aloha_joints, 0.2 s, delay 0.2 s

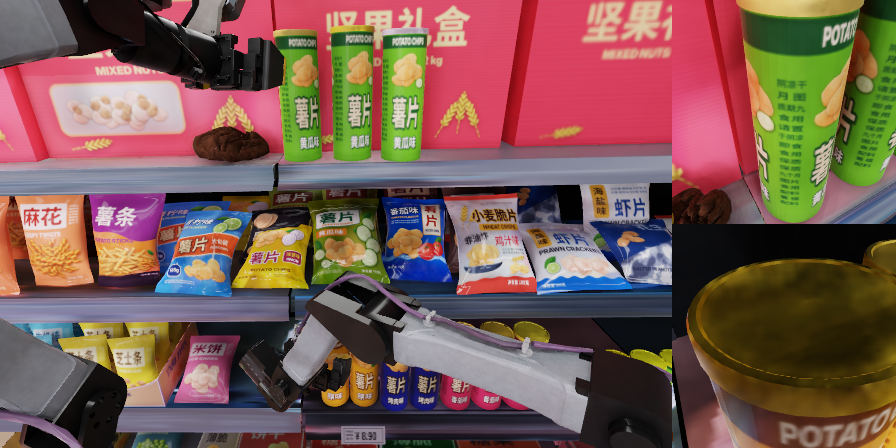R joints 57 184 122 2 76 60, 415 56 -176, 88 -44 -20, -45 -89 -2, 93. L joints -19 65 77 -26 10 2, 336 137 421, 86 -47 -23, -48 -88 0, 92. Camera -238 -4 427, 92 4 -40, 3 -100 -3
[-0.325, 1.130, 1.339, -0.445, 0.167, 0.038, 0.99, 0.988, 3.216, 2.132, 0.038, 1.333, 1.053, 1.00]

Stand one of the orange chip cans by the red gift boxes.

[-0.312, 1.102, 1.327, -0.446, 0.209, 0.045, 1.00, 0.954, 3.253, 2.180, 0.038, 1.337, 0.999, 1.00]
